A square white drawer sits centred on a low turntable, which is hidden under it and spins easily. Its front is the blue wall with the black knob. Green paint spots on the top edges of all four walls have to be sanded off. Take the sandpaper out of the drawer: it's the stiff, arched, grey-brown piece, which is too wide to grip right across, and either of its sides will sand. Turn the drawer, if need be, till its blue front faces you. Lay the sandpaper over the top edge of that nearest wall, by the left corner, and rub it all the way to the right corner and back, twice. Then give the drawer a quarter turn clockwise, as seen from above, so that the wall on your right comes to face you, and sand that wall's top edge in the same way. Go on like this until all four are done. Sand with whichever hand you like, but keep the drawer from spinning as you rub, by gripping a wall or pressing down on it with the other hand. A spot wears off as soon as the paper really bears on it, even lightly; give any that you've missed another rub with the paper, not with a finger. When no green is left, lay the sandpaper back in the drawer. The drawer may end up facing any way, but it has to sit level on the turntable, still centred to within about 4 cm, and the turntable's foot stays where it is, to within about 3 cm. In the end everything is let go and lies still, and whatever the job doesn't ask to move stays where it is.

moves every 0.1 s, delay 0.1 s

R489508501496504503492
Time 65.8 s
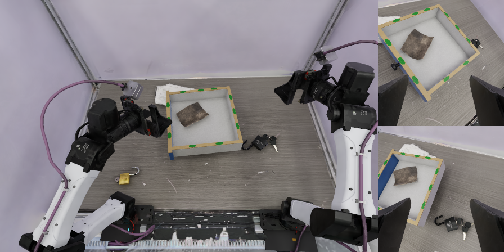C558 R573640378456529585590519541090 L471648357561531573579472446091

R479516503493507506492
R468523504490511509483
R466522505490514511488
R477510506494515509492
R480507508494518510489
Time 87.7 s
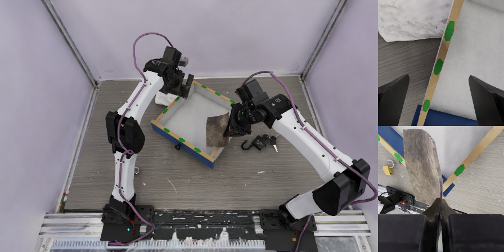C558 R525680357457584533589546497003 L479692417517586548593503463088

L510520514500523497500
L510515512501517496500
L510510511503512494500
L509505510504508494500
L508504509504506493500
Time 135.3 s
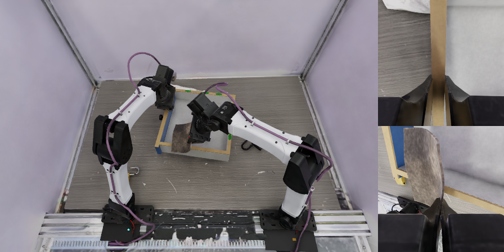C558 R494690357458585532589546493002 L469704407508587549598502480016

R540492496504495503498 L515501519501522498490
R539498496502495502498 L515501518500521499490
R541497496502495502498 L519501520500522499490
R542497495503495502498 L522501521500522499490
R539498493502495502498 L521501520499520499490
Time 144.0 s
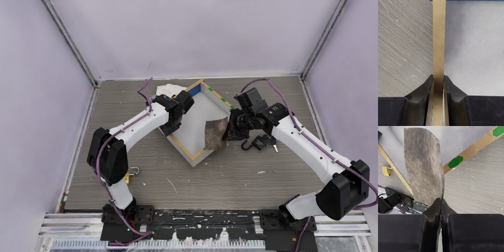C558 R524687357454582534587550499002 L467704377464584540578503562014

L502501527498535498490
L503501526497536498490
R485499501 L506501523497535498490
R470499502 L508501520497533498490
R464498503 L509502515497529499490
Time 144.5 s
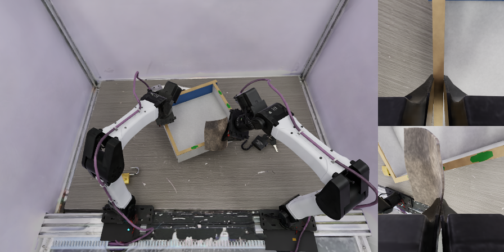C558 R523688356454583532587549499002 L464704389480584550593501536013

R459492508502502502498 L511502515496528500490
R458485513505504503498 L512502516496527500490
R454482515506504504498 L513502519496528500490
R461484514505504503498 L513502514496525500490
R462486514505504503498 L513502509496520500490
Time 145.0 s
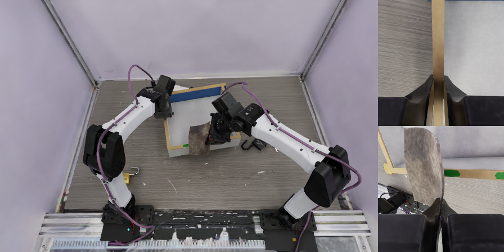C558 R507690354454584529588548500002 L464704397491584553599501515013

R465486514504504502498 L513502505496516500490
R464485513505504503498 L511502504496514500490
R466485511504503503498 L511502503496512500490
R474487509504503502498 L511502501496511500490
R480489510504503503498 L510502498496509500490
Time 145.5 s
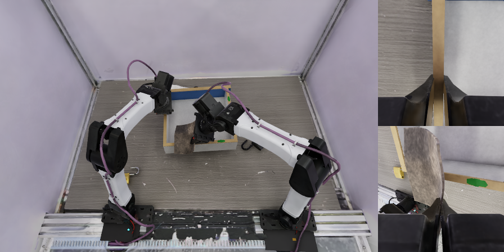C558 R493690355454584530588548499002 L465704401496584553600501504013

R485492510505503504498 L509502497496508499490
R488494509505502504498 L509502496496507499490
R488494509505502505498 L509502495496507499490
R489497508505502504498 L509502495496507499490
R489501507504501503498 L508502495497506499490
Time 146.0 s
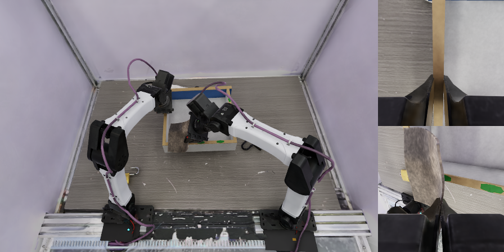C558 R488689357452581532586551500002 L466704402497585553600502502013

R490504506504501503498 L506502494497505499490
R492503506503501502498 L505502493497504499490
R495502506503501502498 L504502494497503500490
R497499506503502501498 L504502494498503500490
R498498506503502501498 L503502495498502500490
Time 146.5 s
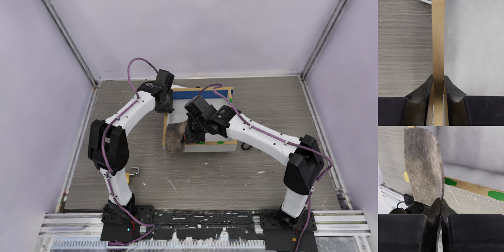C558 R485691357450580533585553501002 L467704402499585553600501499013

R499498505 L502502495
R499498505 L501502495
R500499504 L501502496
R500499503 L500501497
L500501497
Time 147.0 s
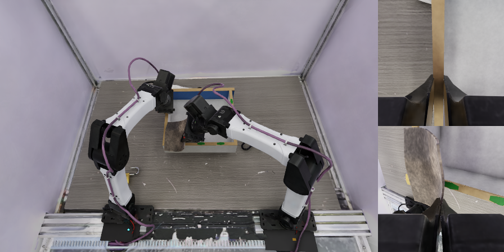C558 R485690358450579535584554501002 L467704402500585552600501498013

L500501497
L500501498
L500501498
L500501498
R500502500 L500501498
R500505500500499500498 L500501498
R500505501 L500501498
R500507501 L500501498
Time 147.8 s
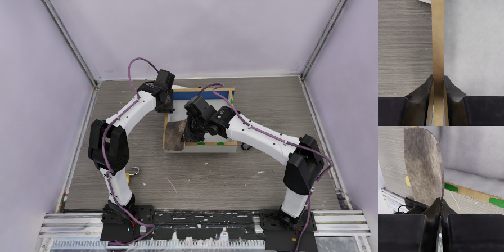C558 R485691358450579536584554501002 L467704402500585552600501498013

R500508501 L500501498
R500508501 L500501498
R501509501 L500501498
R500508501500498500498 L500501498
R500507501 L500501498
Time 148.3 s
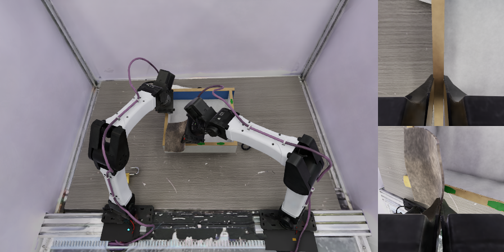C558 R485693358450579536584554501002 L467704402500585552600501498013

R500508501 L500501498
R500509501 L500501498
R501511501 L500501498
R501512501 L500501498
R500511501 L500501498
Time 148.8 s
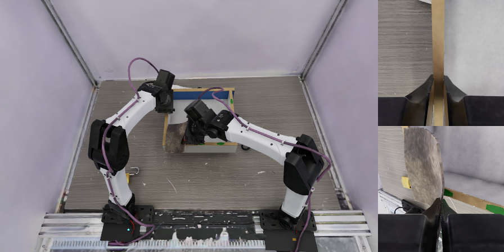C558 R485696358450579536584554501002 L467704402500585552600501498013

R500510501 L500501498
R500511501 L500501498
R502514501 L500501498
R500500500500500500498 L500501498
R500500500 L500501498
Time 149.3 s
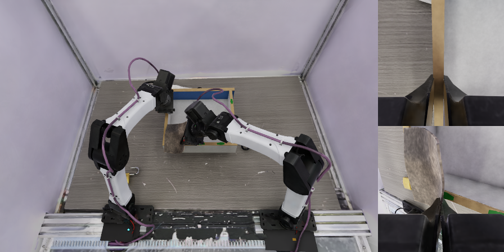C558 R484697359448577537583556502002 L467704402500585552600501498013

L500501498
L500501498
R517503499498500495498 L500501498
R532506499496500490498 L500501498
R546509498494500486498 L500501498
R548510496493500485498 L500501498
R558510494494500486498 L500501498
R564510492495499488498 L499501498
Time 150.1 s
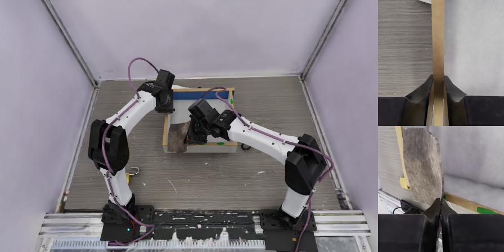C558 R488696360450579535584554500003 L467704402500585552600501498013

R570511490496499489498 L500501498
R561510489496498490498 L500501498
R558510488496497491498 L500501498
R555510487496496492498 L500501498
R560511486496496493498 L499501498
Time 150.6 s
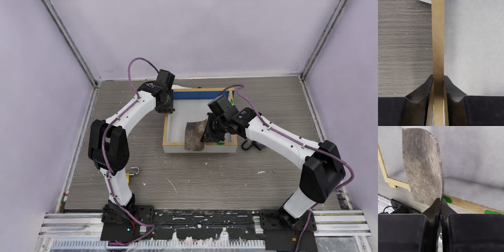C558 R506696361454581536586550497003 L467704402500585552600501498013

R554511487496496493498 L499501498
R553510486496496493498 L500501498
R553510485496495493498 L500501498
R557510484496495494498 L500501498
R551510484496496494498 L500501498
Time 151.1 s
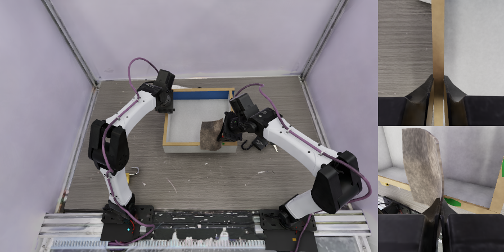C558 R522696361455581537587550497003 L467704402500585552600501498013

R550508483496495496498 L500501498
R549507483497494498498 L500501498
R553505483497494500498 L500501498
R544504483498494500498 L500501498
R511501483499493502498 L500501498
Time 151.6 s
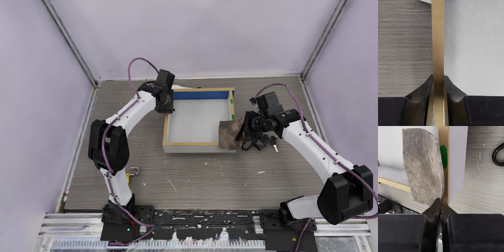C558 R541696361455581537586551495003 L467704402500585552600501498013

R480497484500492504498 L500501498
R471497486500492505498 L500501498
R463496490500495505498 L499501498
R461496498500499504498 L500501498
R455497501500501503498 L500501498
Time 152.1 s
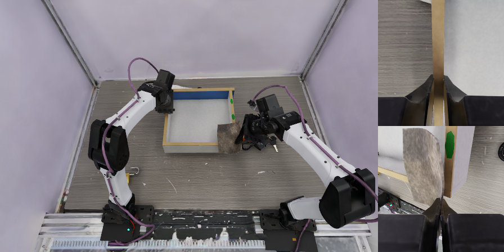C558 R536695357451580534585552502002 L467704402500585552600501498013

R460498503 L500501498
R461494508501503503498 L500501498
R461492510502504502498 L500501498
R455493510502503502498 L500501498
R461493509502502502498
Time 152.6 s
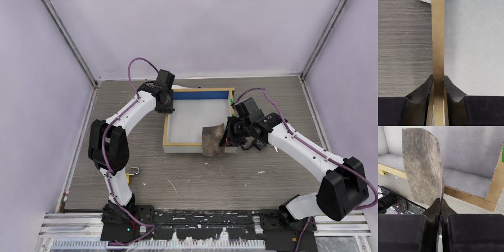C558 R520697356449580532585553502003 L467704402500585552600501498013

R461493510501503502498 L500501498
R461493510501503501498 L500501498
R454493509501503501498 L500501498
R461494508502502501498 L500501498
R462494507502503501498 L500501498
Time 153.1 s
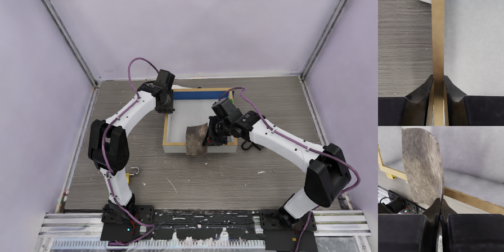C558 R504697357449580532585553503003 L467704402500585552600501498013

R462495508502503501498 L500501498
R455495508501503501498 L500501498
R461495507 L500501498
R462498506500503499498 L500501498
R463501506499503495498 L499501498
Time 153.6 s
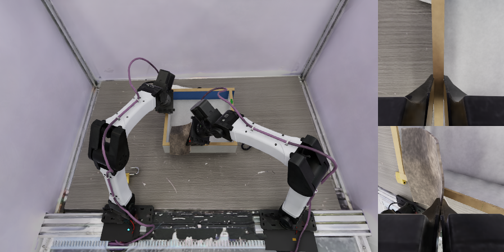C558 R488697358449580533585553503003 L467704402500585552600501498013

R469501505499503495498 L499501498
R497506501497503493498 L500501498
R530509498496503491498 L500501498
R542510498496503490498 L499501498
R555511496496502490498 L499501498
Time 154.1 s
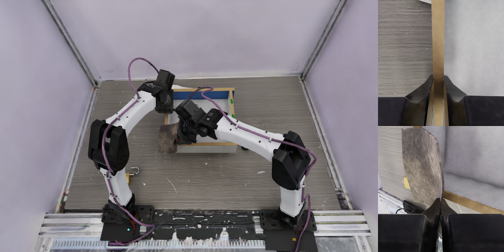C558 R478697359450580534585552502003 L467704402500585552600501498013

R564510495496502490498 L500501498
R569510494497501490498 L499501498
R560510494497500491498 L499501498
R557510492497498492498 L499501498
R557510491497497492498 L500501498
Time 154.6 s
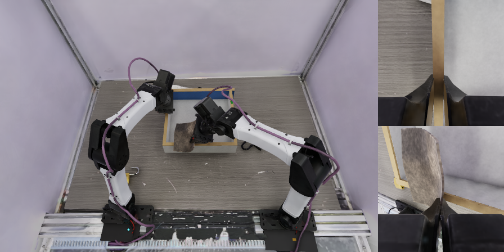C558 R495696360453581535586551498003 L467704402500585552600501498013

R562510490497497492498 L500501498
R555510490497497492498 L499501498
R554510489497496493498 L499501498
R554510487496496493498 L500501498
R559510486496496494498 L499501498
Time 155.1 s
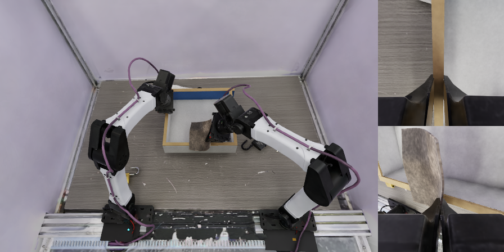C558 R510696361454581536587550497003 L467704402500585552600501498013

R552510486496496493498 L499501498
R552510485496496494498 L500501498
R551510484496495494498 L500501498
R556510484495495495498 L500501498
R550510484496495494498
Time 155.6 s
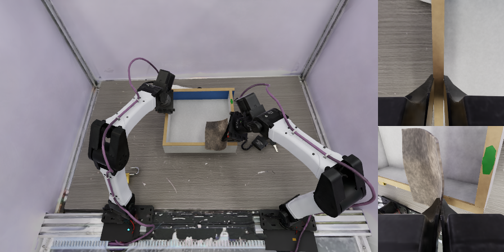C558 R527696361455581537587550497003 L467704402500585552600501498013

R548507483496494497498 L500501498
R547505481498493500498 L500501499
R544504482498494501498 L500501498
R515502483498494502498 L500501499
R483499484499492503498
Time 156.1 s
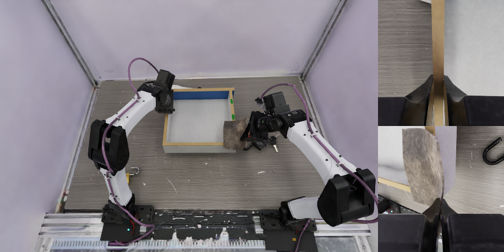C558 R545696361455581538586551495003 L467704402500585552600501498013

R460497487500492505498
R463497490500495505498
R463497498500499504498
R462499503499502503498
R456500504 L500501499
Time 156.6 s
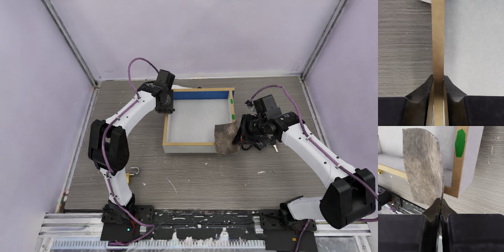C558 R533695357450580534585552502002 L467704402500585552600501498013

R462497506500502502498 L500501499
R462493509502503502498 L499501499
R460493510502503502498 L500501499
R454493509502503502498
R461493509502503502498
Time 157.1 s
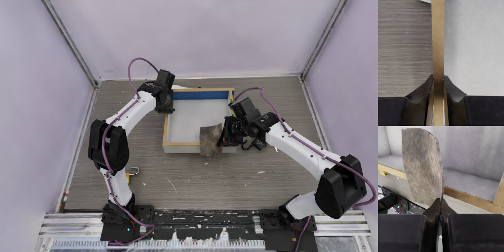C558 R518697356449580532585553503002 L467704402500585552600501498013

R462494509502503501498
R461494509501503501498
R454494509501503501498
R461494508501502502498
R462495507501503501498
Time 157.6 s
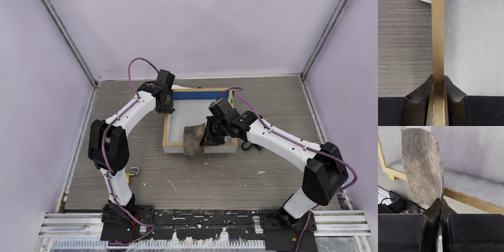C558 R501697357449580532585553503002 L467704402500585552600501498013

R464495507501503501498
R462495507501503501498
R466496505
R477496505
R483482505499502497498
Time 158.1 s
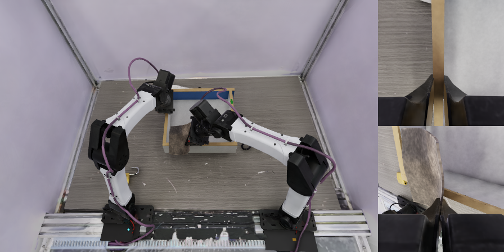C558 R488697358449579533585553502002 L467704402500585552600501498013

R485469505498503494498
R489470503498502494498
R498481498498501496498
R509498493496501495498
R510504495496501495498
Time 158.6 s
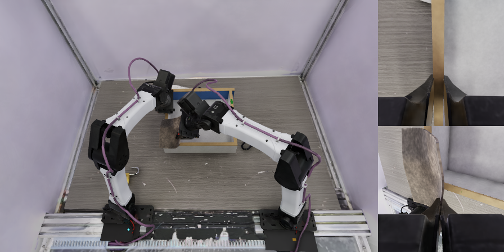C558 R481689360451580535586552502002 L467704402500585552600501498013

R507501497498501497498
R504499499
R502498500
R501496501
R500496501
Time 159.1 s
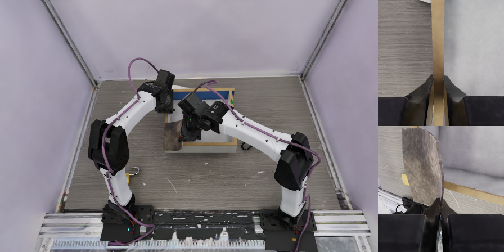C558 R483690359455583532588548500002 L467704402500585552600501498013

R499496502
R499497502
R499497502
R499498501
hold
